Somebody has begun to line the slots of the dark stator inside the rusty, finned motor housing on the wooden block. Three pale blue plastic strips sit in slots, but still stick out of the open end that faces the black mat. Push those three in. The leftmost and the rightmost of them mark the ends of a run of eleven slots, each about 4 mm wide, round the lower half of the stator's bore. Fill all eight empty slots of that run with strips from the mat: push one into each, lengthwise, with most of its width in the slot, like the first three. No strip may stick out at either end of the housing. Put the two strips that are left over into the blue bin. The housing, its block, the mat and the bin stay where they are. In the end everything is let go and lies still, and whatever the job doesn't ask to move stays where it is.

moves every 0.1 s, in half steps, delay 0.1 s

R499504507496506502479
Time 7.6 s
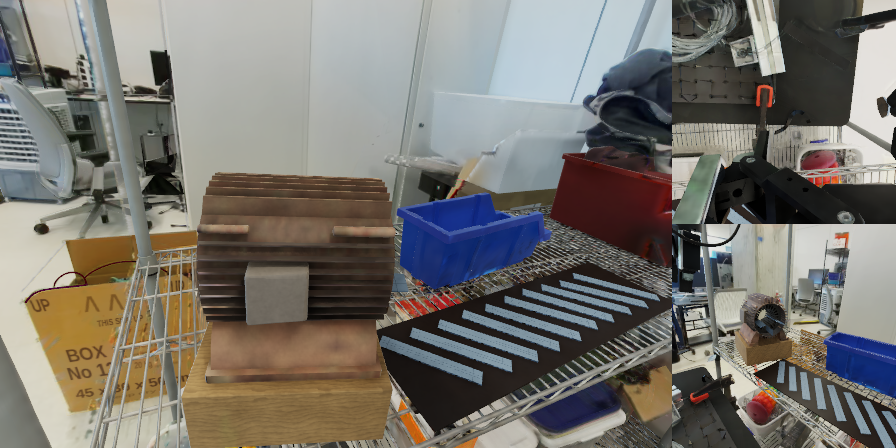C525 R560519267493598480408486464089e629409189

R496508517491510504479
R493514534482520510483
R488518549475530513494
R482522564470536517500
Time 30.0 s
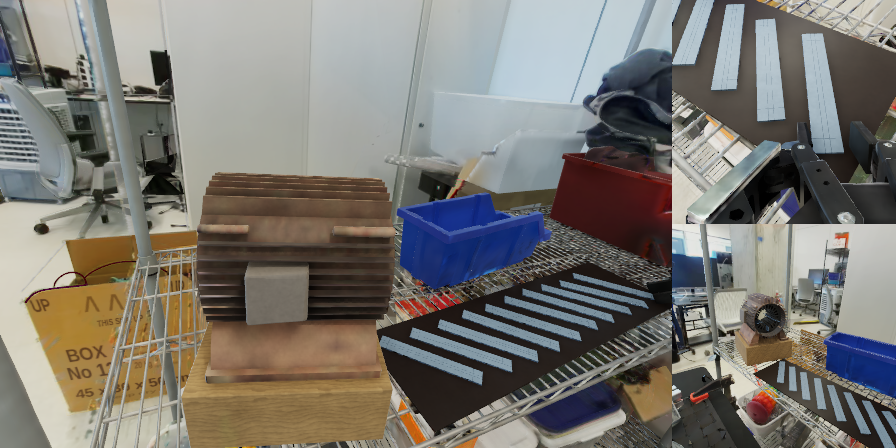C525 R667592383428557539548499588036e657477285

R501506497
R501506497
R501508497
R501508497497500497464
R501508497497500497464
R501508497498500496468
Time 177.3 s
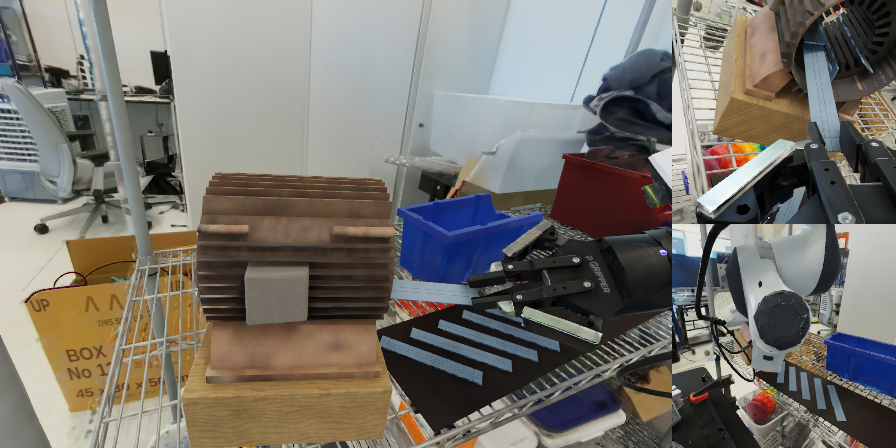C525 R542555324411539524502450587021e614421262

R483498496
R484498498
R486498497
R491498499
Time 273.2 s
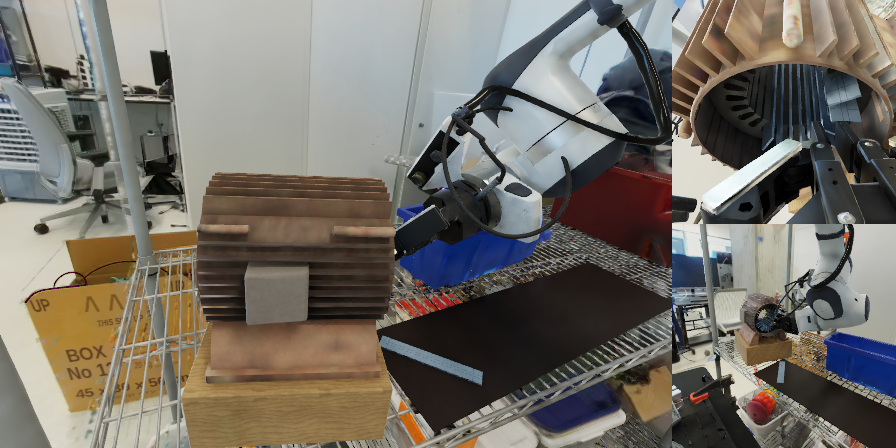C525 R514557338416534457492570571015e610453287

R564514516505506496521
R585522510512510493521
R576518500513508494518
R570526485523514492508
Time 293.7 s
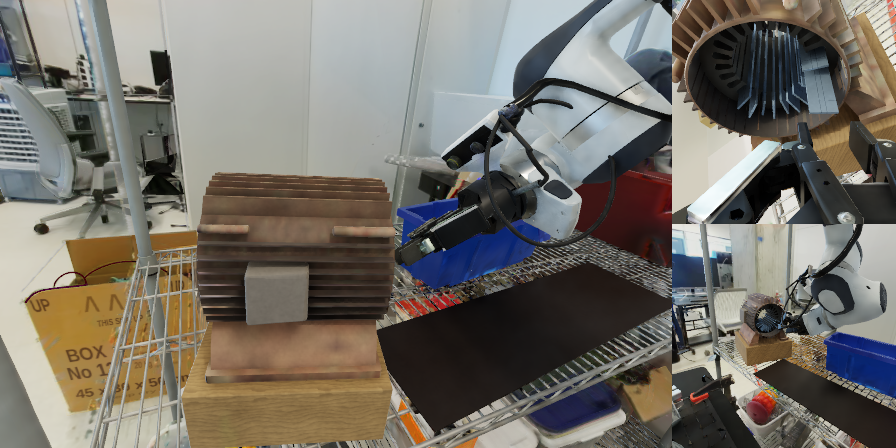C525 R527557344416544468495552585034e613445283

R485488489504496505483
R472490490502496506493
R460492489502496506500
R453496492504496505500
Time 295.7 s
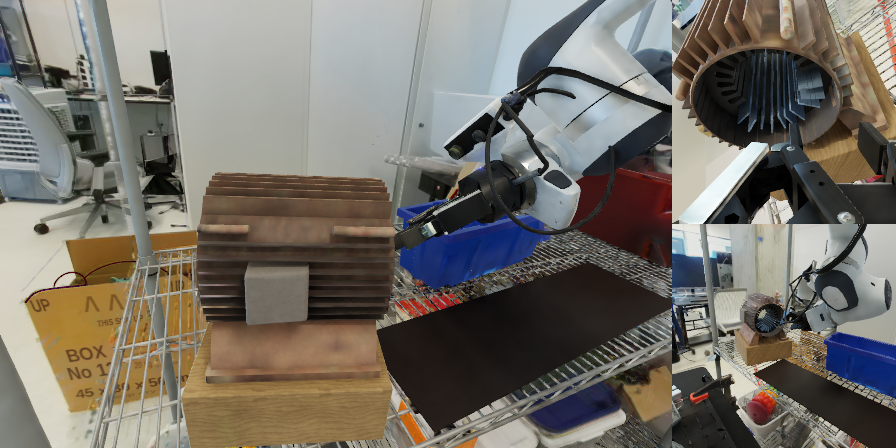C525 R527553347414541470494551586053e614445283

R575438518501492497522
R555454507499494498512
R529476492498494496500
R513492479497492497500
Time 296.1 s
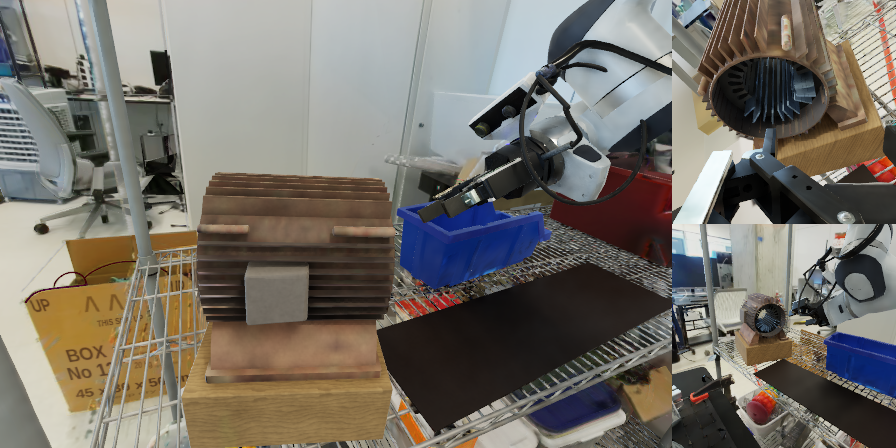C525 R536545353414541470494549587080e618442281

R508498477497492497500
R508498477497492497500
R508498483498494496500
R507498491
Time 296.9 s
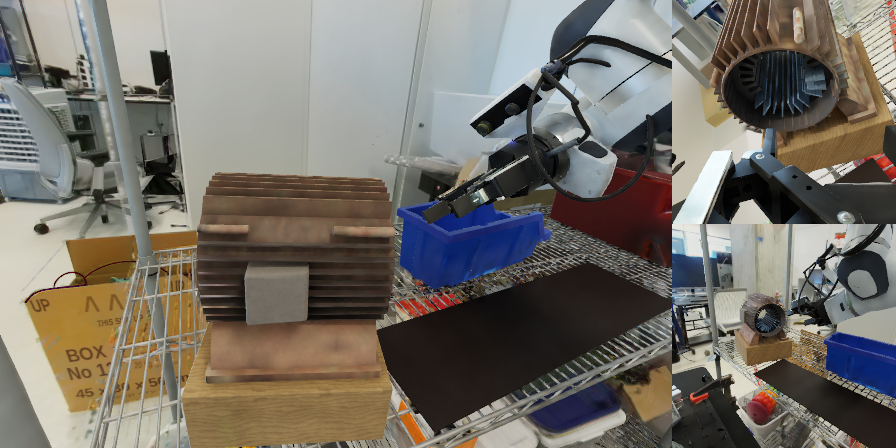C525 R537545350416542467491550586080e618442281

hold
hold
R501502497
hold
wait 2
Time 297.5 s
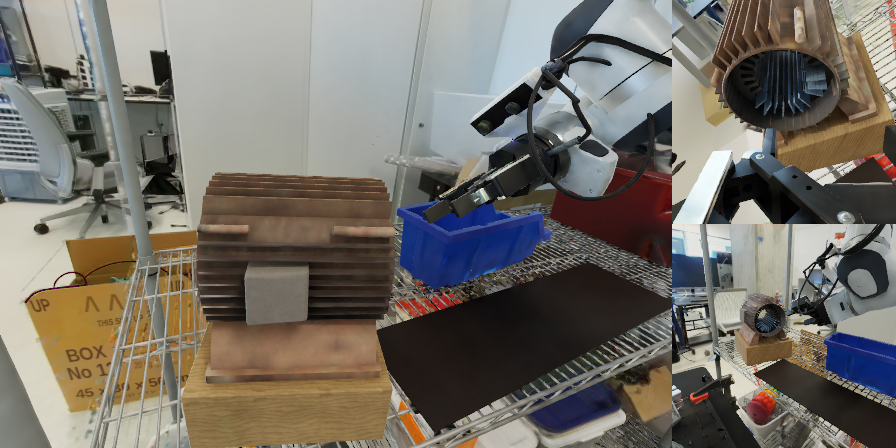C525 R537545350416542466491550586080e617441281

hold
hold
hold
hold
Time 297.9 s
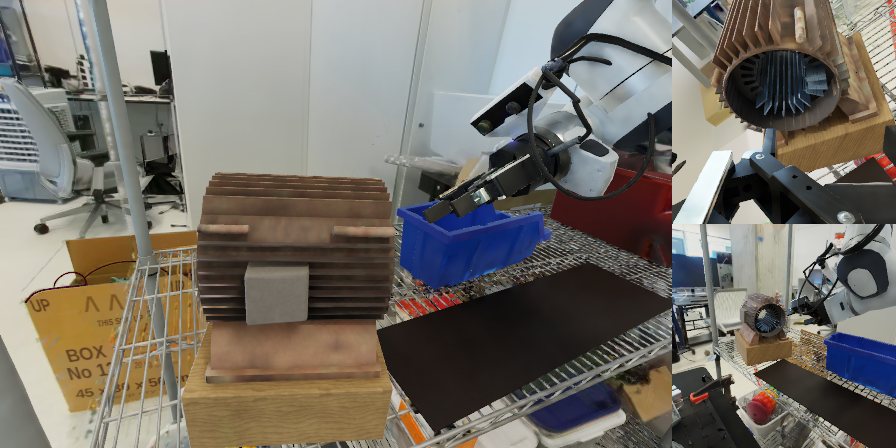C525 R537545350416542467491550586080e617441281

hold
hold
hold
hold
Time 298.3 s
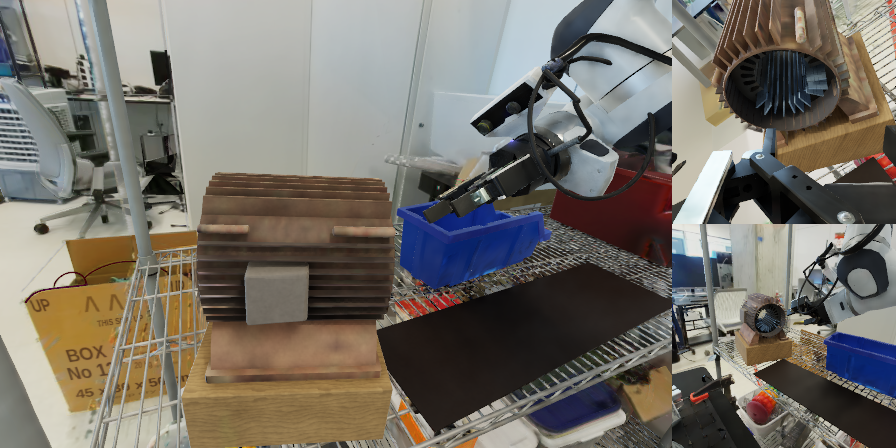C525 R537545350416542466491550586080e617441281

hold
hold
hold
hold
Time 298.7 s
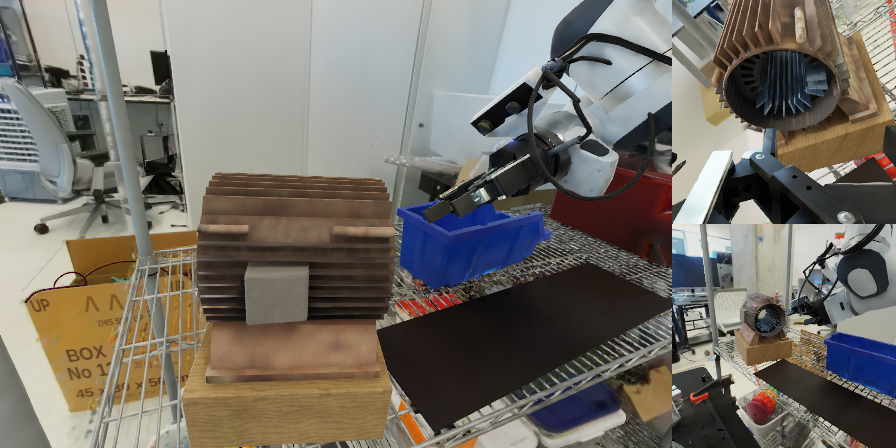C525 R537545350416542466491550586080e617441281

done
